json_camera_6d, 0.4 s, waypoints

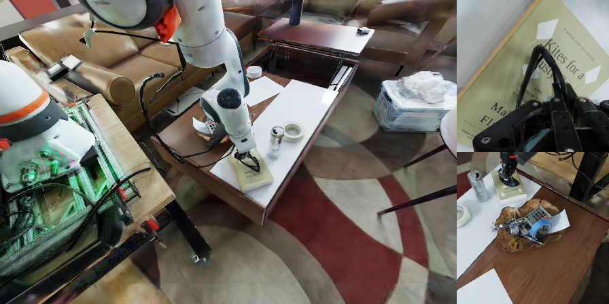R 80 7 807, 22 45 87, 45 -84 32, 8. Camera 718, -8 -61 -78
{"arm": {"position": [0.080, 0.007, 0.807], "rotation": [-0.866, -0.316, 0.387, 0.447, -0.837, 0.315], "gripper": 0.008}}

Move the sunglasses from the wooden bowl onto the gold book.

{"arm": {"position": [0.081, 0.012, 0.808], "rotation": [-0.873, -0.283, 0.396, 0.424, -0.841, 0.335], "gripper": 0.000}}
